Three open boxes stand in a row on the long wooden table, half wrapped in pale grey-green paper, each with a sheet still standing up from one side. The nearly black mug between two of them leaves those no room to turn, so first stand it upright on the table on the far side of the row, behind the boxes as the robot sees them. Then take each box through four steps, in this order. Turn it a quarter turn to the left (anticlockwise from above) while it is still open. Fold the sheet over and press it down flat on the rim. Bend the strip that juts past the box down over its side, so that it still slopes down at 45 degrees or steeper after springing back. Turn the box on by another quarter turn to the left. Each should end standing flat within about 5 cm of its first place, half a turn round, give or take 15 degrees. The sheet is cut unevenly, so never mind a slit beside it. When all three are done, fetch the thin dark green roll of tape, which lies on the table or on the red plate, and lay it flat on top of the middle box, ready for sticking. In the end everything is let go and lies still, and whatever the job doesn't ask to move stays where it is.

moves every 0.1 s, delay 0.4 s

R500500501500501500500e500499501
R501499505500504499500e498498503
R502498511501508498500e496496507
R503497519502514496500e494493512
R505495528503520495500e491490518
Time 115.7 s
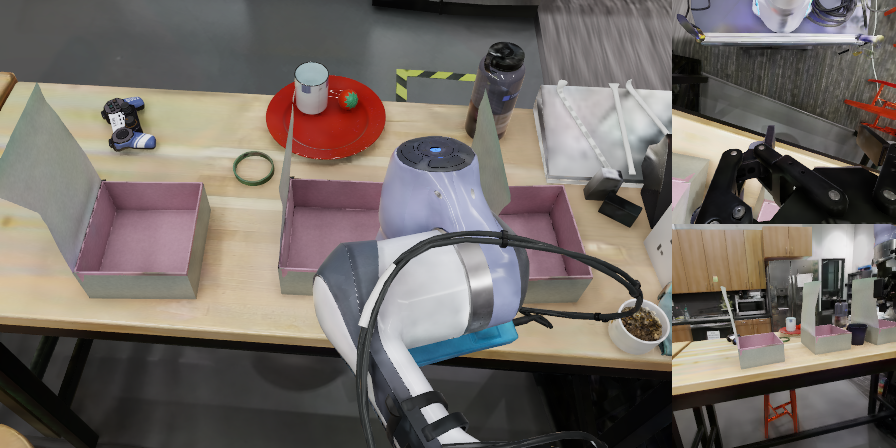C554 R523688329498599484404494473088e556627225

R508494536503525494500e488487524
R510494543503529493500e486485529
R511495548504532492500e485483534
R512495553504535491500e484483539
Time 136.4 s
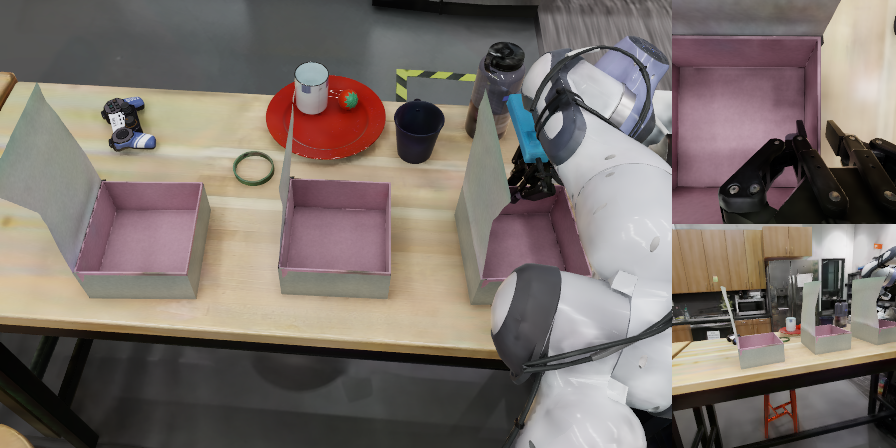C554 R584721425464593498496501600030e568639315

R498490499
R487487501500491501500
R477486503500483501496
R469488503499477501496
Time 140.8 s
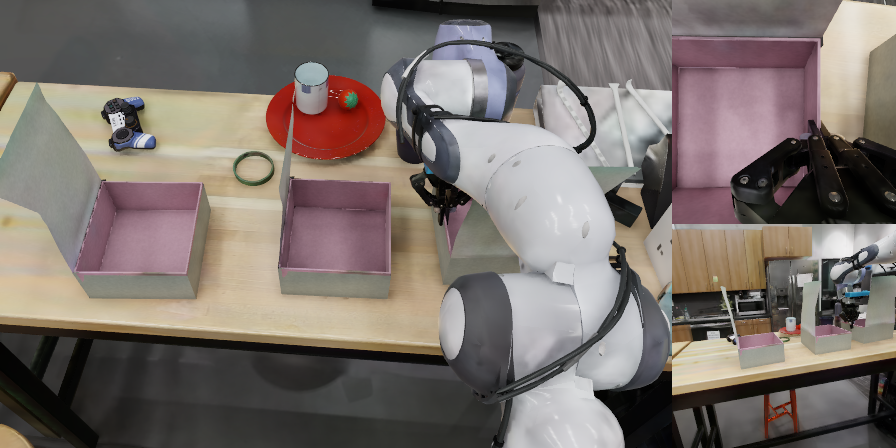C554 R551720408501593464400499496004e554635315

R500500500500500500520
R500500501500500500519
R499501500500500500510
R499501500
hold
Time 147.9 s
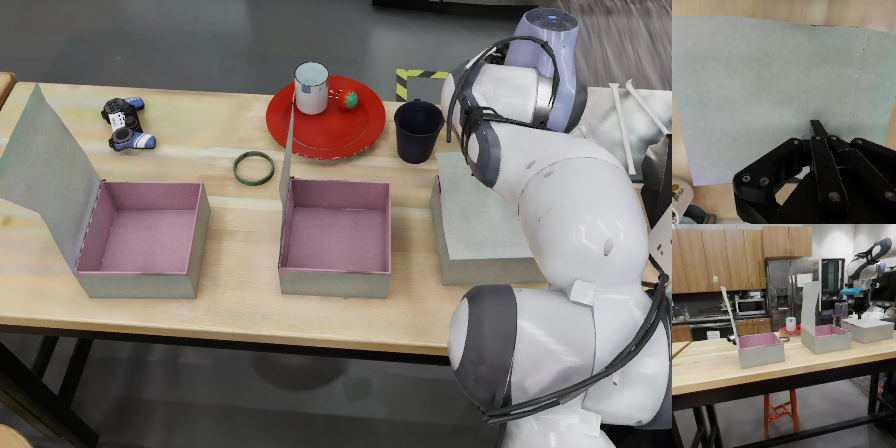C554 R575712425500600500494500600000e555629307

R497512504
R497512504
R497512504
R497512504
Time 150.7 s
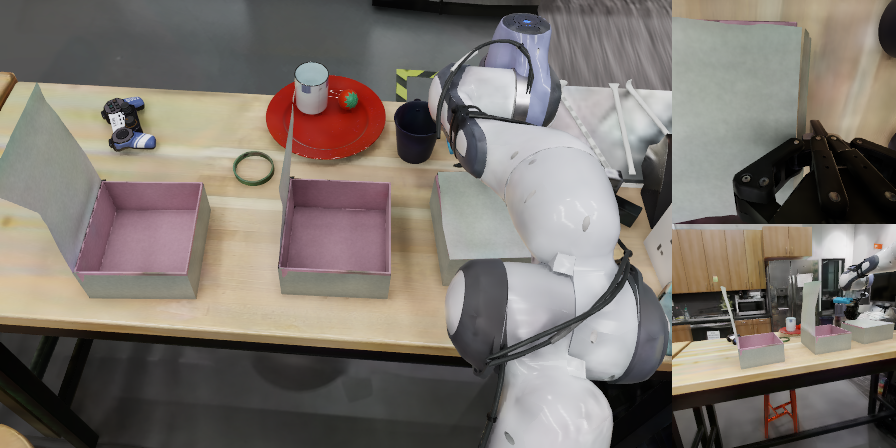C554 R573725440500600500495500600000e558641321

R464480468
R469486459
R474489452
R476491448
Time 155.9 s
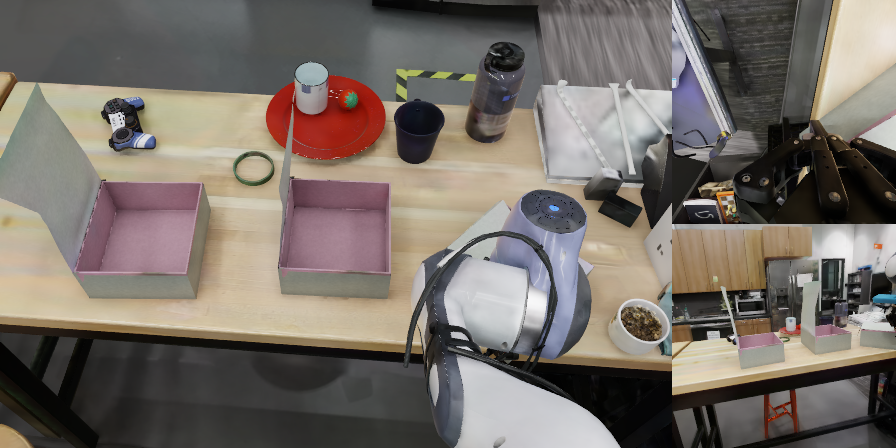C554 R562718350501600501496499600000e534622236

R499502502
R499501502
hold
hold
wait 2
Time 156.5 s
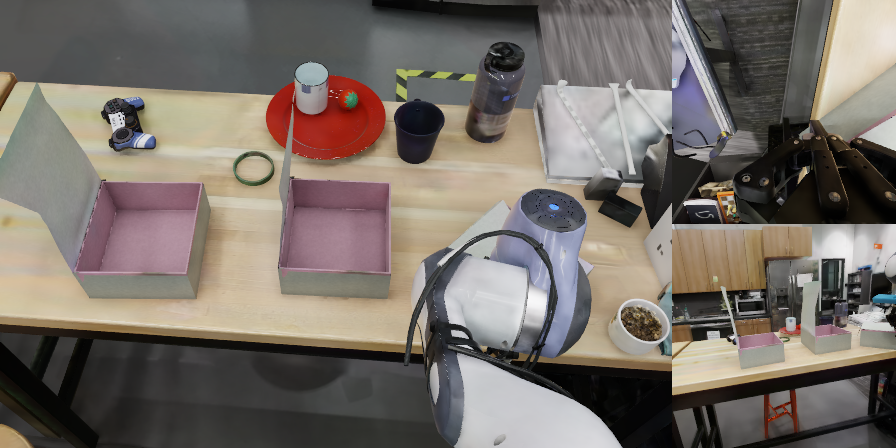C554 R562719350500600500496500600000e534622237

hold
R503500502
R506500503
R521500502
R535500501
R540501500
R545501504
R548502508
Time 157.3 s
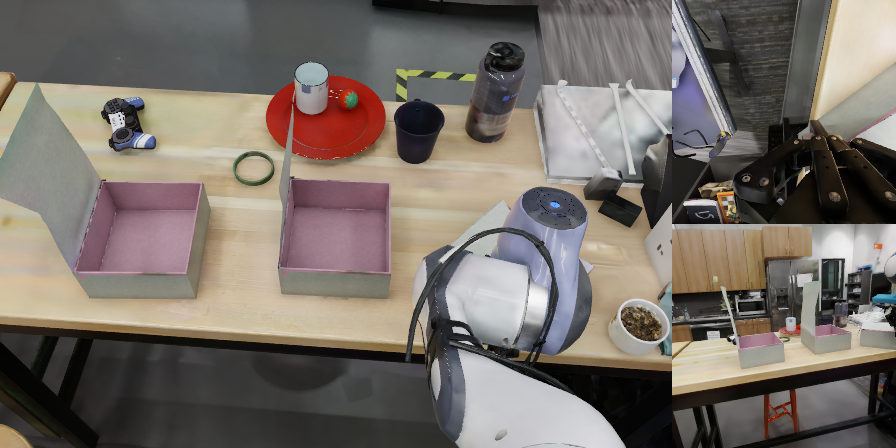C554 R562718350500600500496500600000e534622238

R544502510
R546502514
R547502517
R543502517
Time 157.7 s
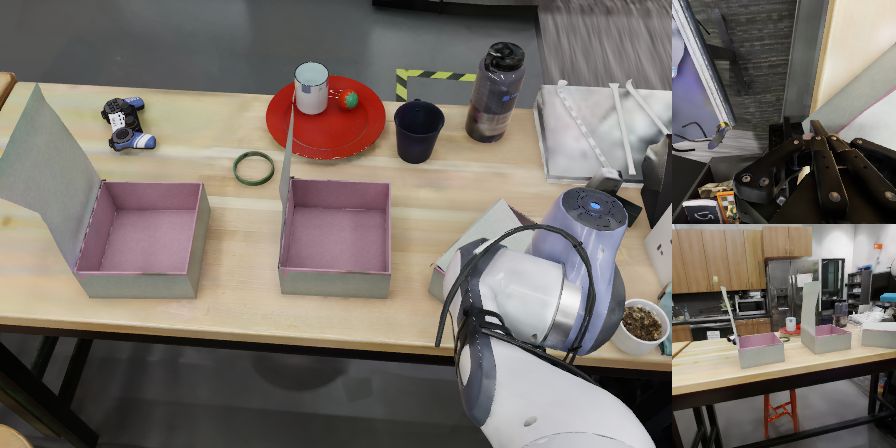C554 R573718350498600500497500600000e535620241

R545502520
R546502523
R542502522
R542502525
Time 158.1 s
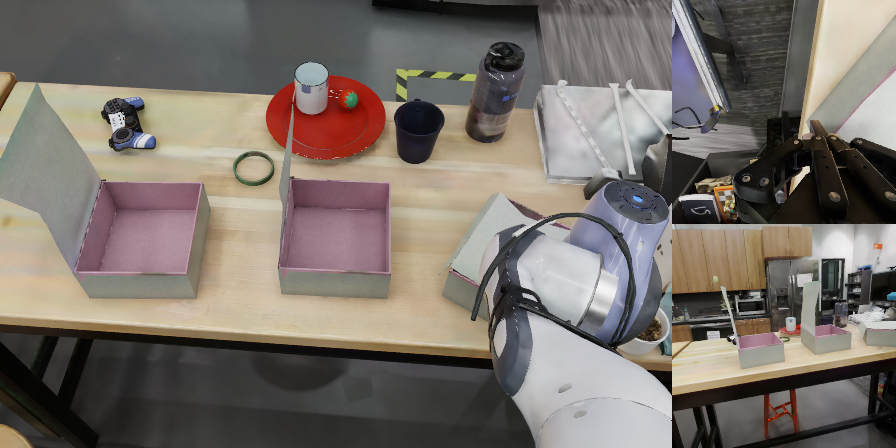C554 R585718353498600501497499600000e538618248

R543502528499499498500
R539502527
R539497516
R538491504
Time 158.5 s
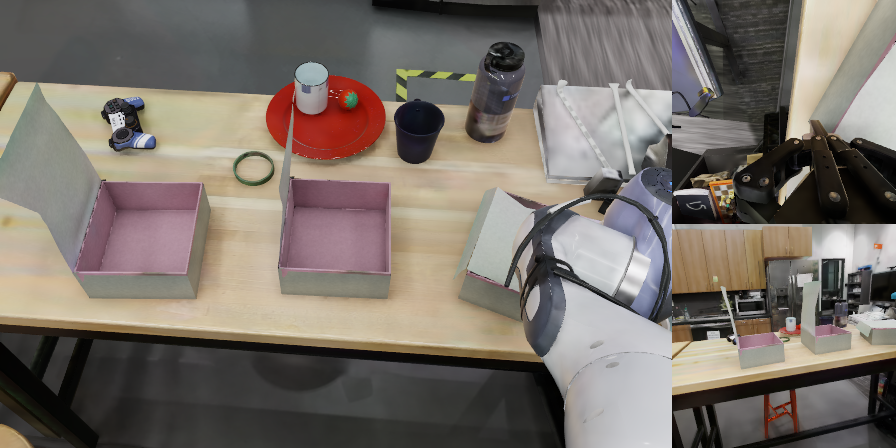C554 R596718358498600501497499600000e543617257

R539485495
R538481488
R529487504
R520495522
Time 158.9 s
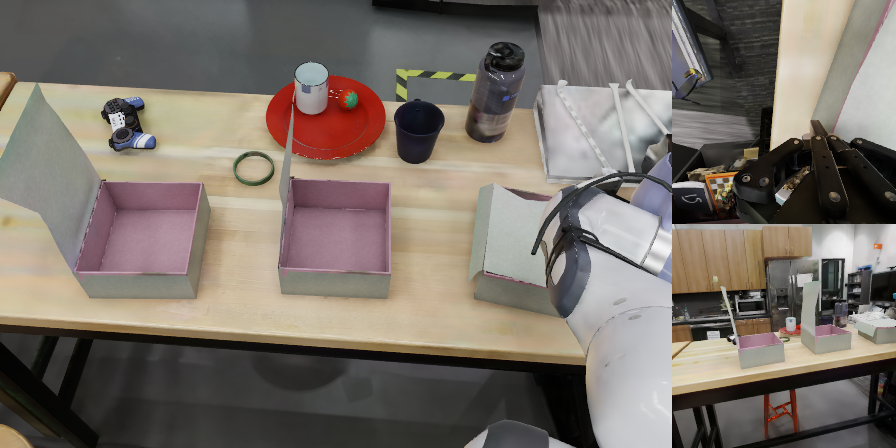C554 R607718364499600500497500600000e547616266

R513502537
R510508547
R509509551
R509509552
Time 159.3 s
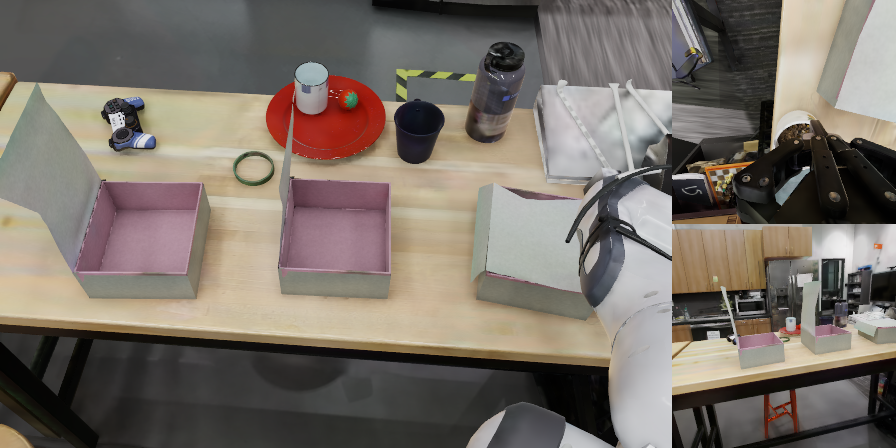C554 R618713364499600502498498600000e550617269

R509508552
R509506552
R509505551
R509505551
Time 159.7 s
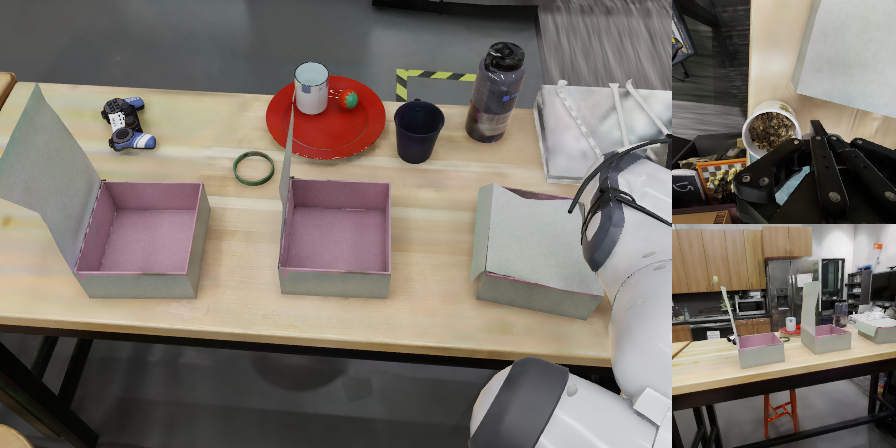C554 R621715374500600501497499600000e553618278

R509505552
R509506552
R496504549
R483502547
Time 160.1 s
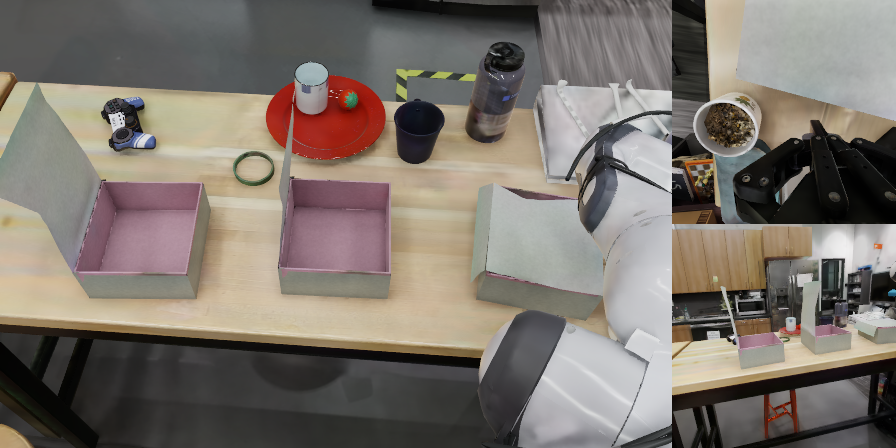C554 R624717390500600501496499600000e559623292

R478500537
R471497534
R468496533
R472497527
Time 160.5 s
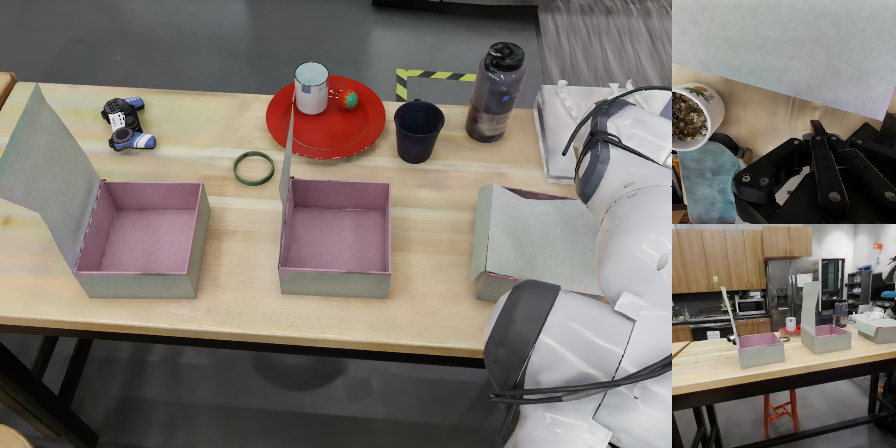C554 R626719403500600501495499600000e562628303

R468498527
R465499527
R469498523
R487495516
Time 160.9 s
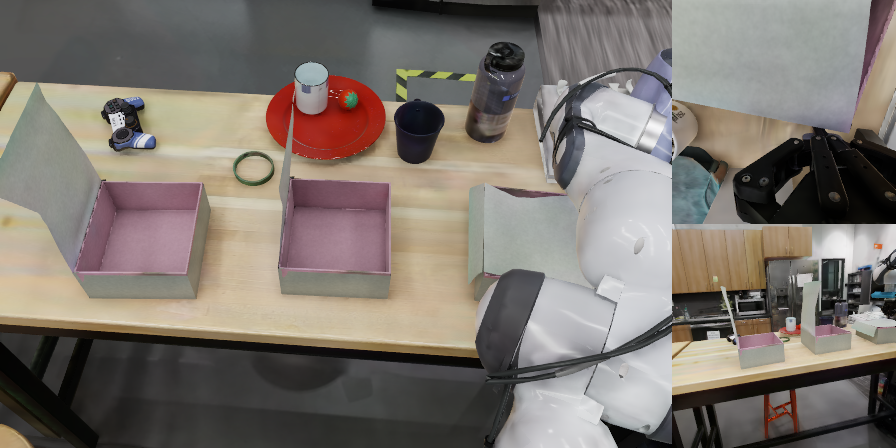C554 R619719413500600501494499600000e562632309

R507492509
R514477504
R513464502
R509453502499501499540
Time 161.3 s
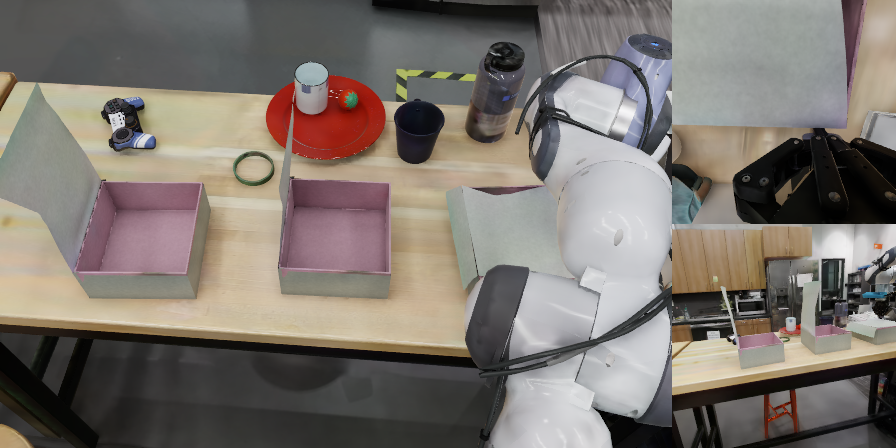C554 R610719421499600501494499600000e561634312

R505447502499501499540
R503462502499500499540
R502479501499500499530
R502493500499501499522
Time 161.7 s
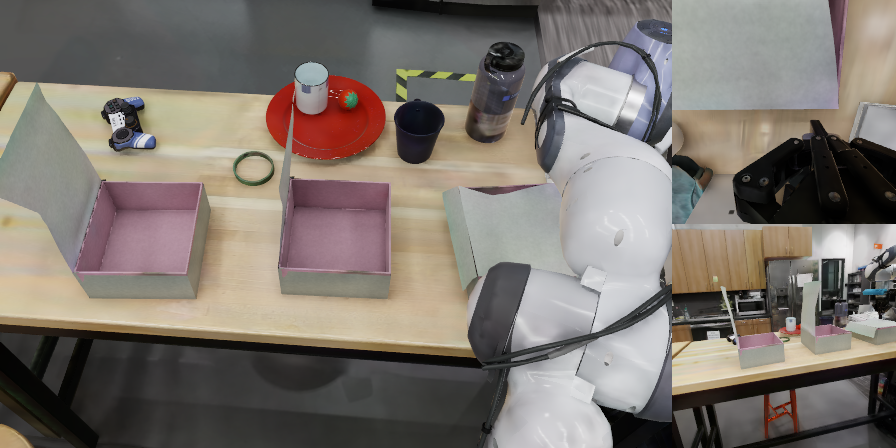C554 R613715422499600500496500600000e562635314

R502501500499501499513
R502502500
hold
R502498499
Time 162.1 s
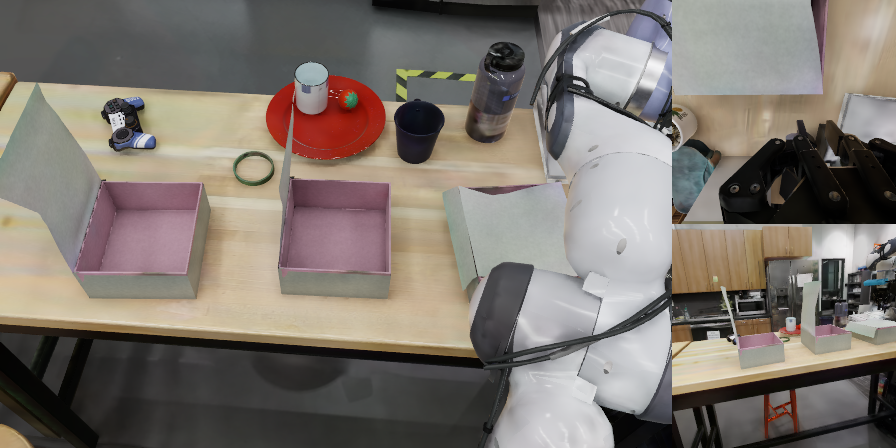C554 R613702423499600501495499600029e562635314

R501498499
R501498498
hold
hold
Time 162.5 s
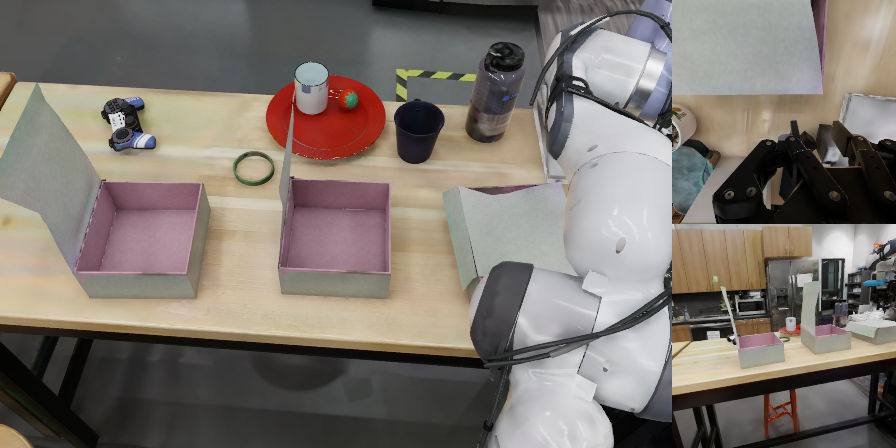C554 R614703423499600500495500600042e562636314

hold
hold
hold
R493499500e498498498
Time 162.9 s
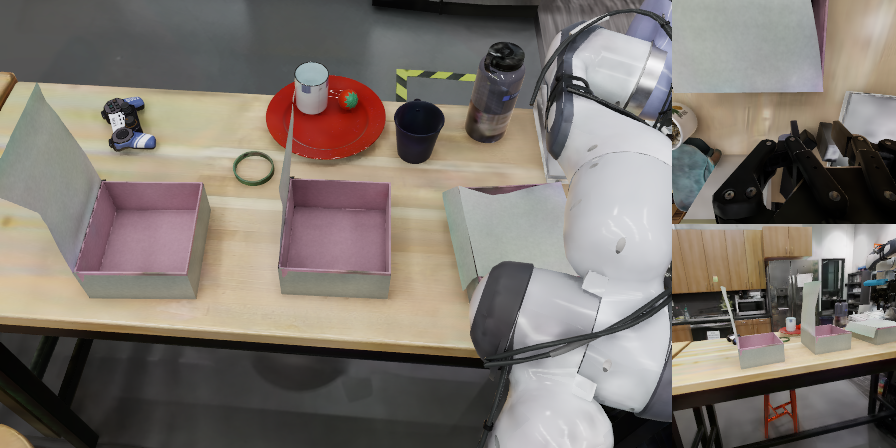C554 R614702423500600500496500600042e562636314

R476497499501500503500e493492492
R451494498502500506500e486484483
R421490494504500510500e477474471
R394487485505501514500e470465456
R374486472505501516500e466459441
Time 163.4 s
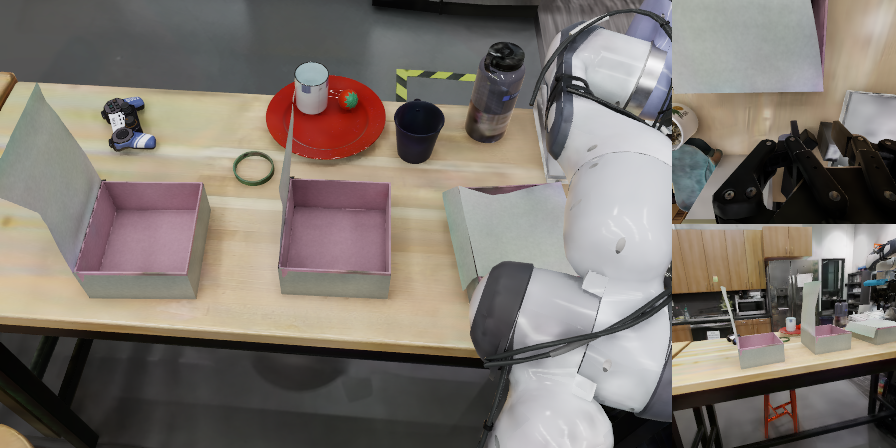C554 R614702423500600500497500600042e562636314

R363488458505502517500e465456428
R401493461504502512500e475466439
R402497450503503513500e478469432
R399502440502504514500e481473426
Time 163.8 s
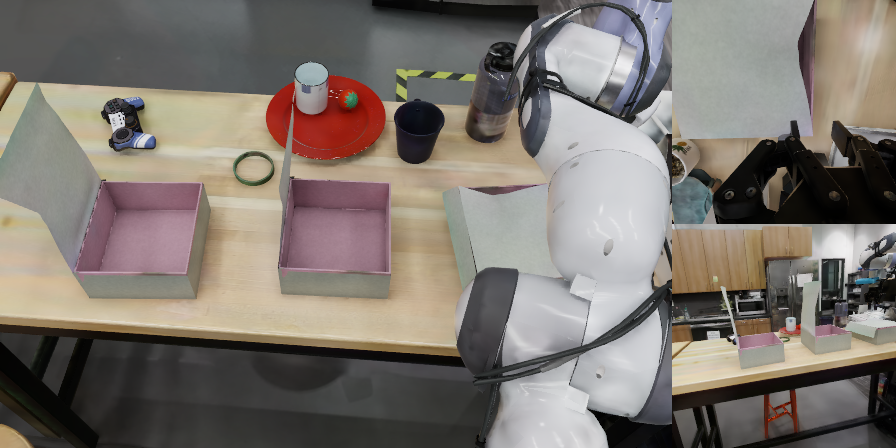C554 R597700424493600501497499600042e558633312

R389506429501504515500e482476418
R389509420501505514500e485480413
R401511417500505512500e489485413
R422513421500505510500e495491420
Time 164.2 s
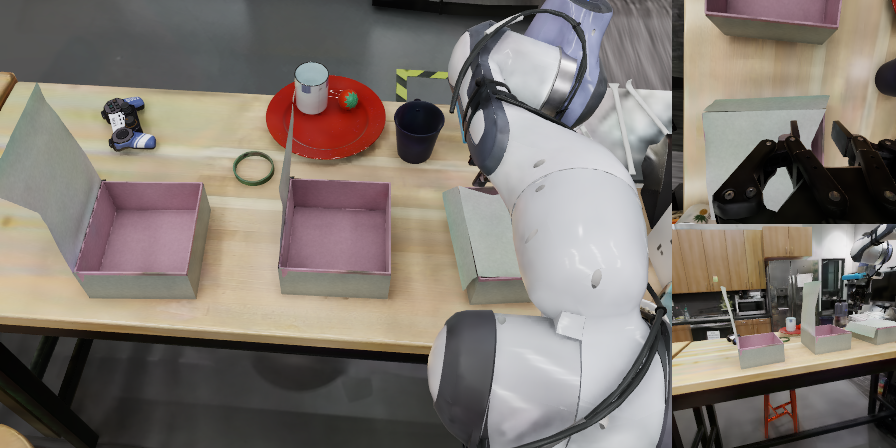C554 R558696414478598502498497600042e549623295

R445513433501505508500e499495432
R466511453502505506500e501498449
R483508473502505505500e501500466
R493505487503504503500
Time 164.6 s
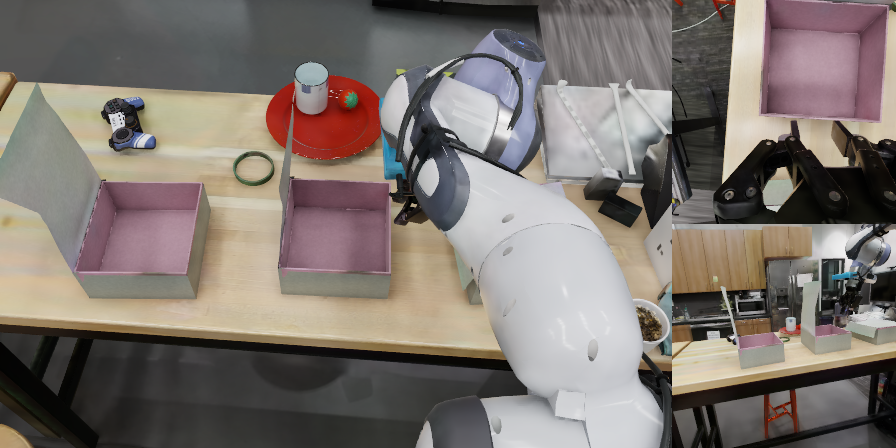C554 R525698394466594499500501600042e544617277

R496503496503503503500
R497502500503503503500
R496501501503503503500
R497500501503503502500
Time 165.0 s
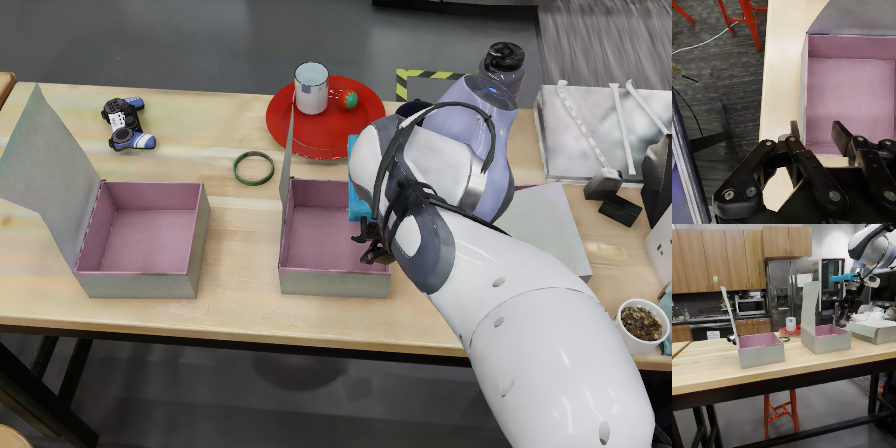C554 R514700380462593498501503600042e544616264

R498500499502502501500
R498499498
R499499499
hold
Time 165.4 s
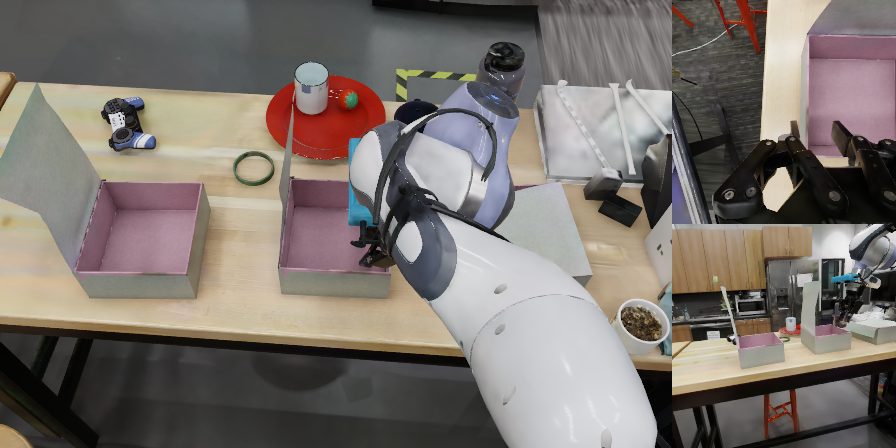C554 R514701380461592499503502600042e544616262

hold
hold
hold
hold
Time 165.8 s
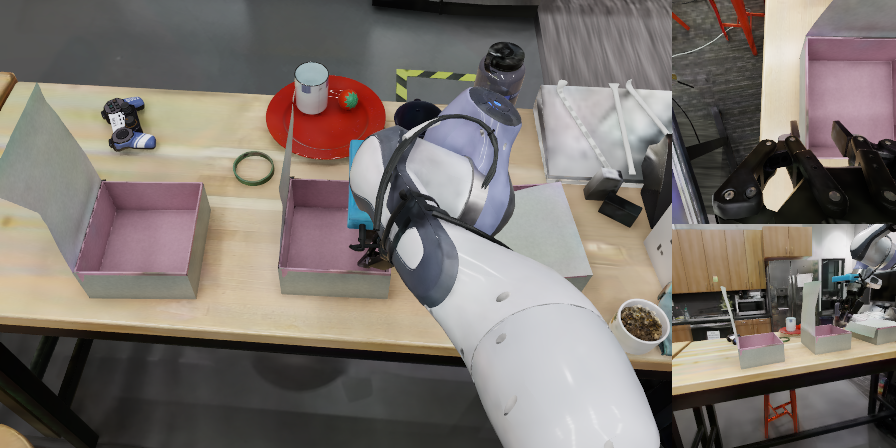C554 R513701380460592502504500600042e544616261

R494514501
R488527501
R484537501
R482542501
R483539502
R485534503
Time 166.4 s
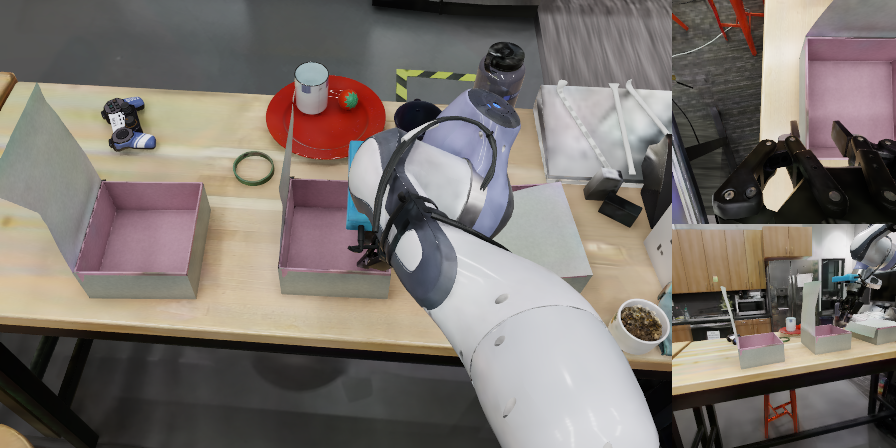C554 R513702380460592502505500600042e544616261

R487528503
R488523503
R491515503501498501460
R494507503501498501460
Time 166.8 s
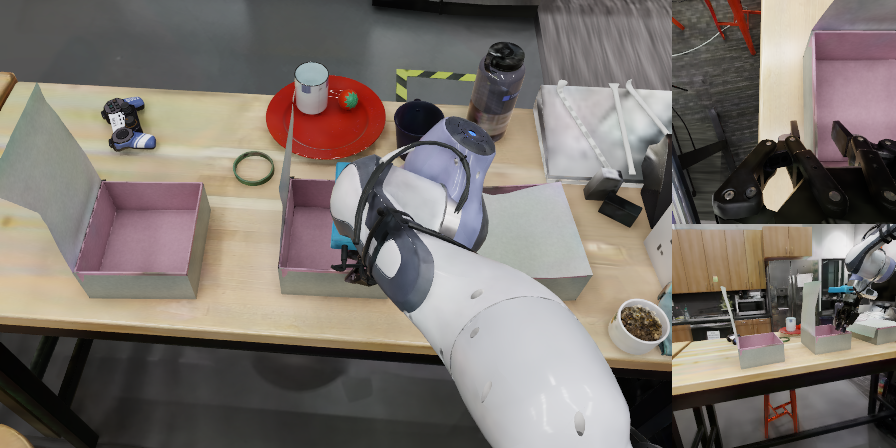C554 R508713379461592502506500600042e543616264

R496502502501498501460
R497499502501497501470
R497497502501497501479
R497496502501497501489
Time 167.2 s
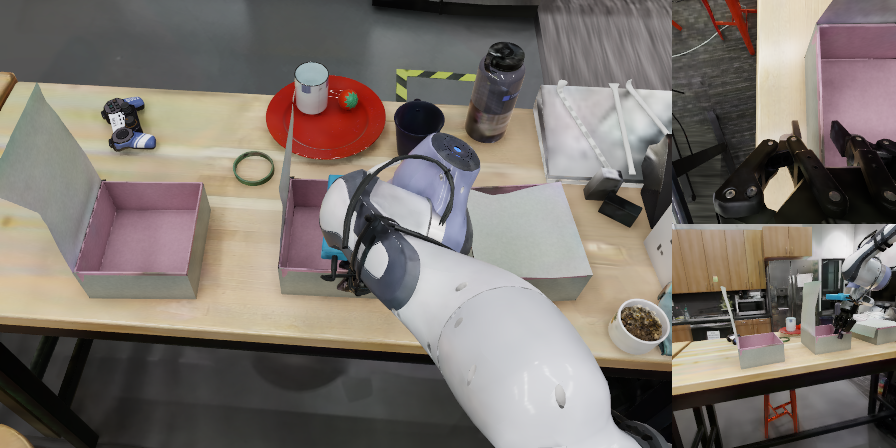C554 R506719379461592502507501600035e542616267

R497493501501497501495
R497490501501497501500
R502488505500489501500
R507486508500481501496
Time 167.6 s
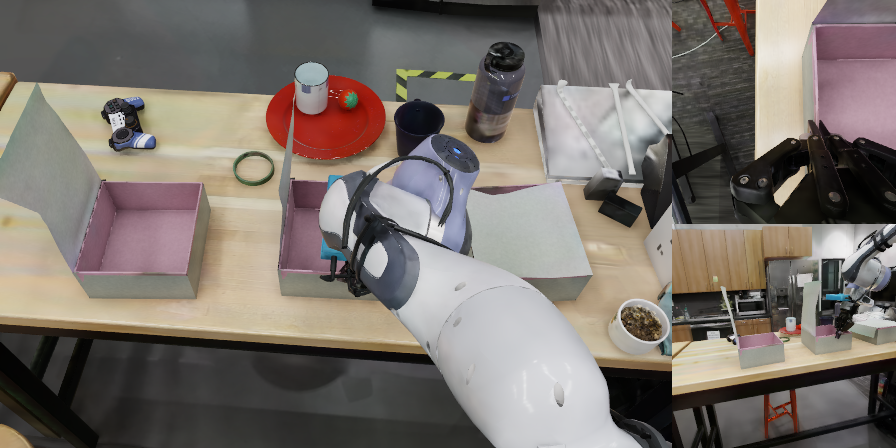C554 R506720380461592503508500600004e542616267

R513487512500474501496
R519491516500471500496
R521496520499469500496
R521499522499468499496
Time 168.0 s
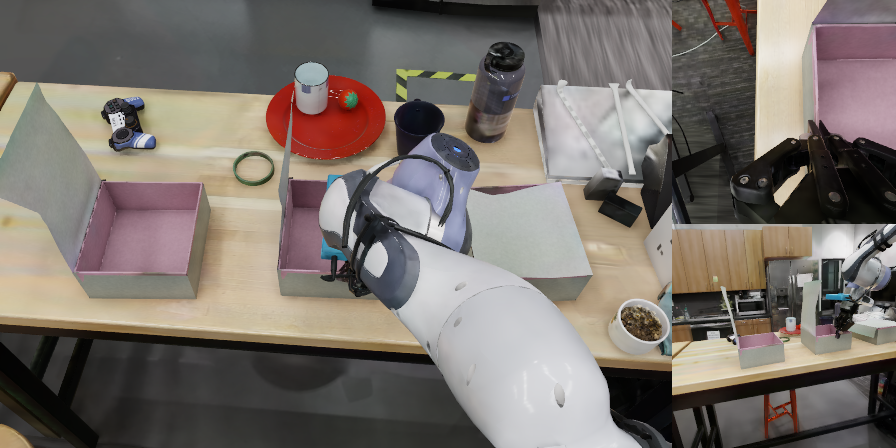C554 R506719380461592502507500600004e542616267

R520500524499468499496
R520501525499468499496
R519500526498468499496
R520500526498468499496
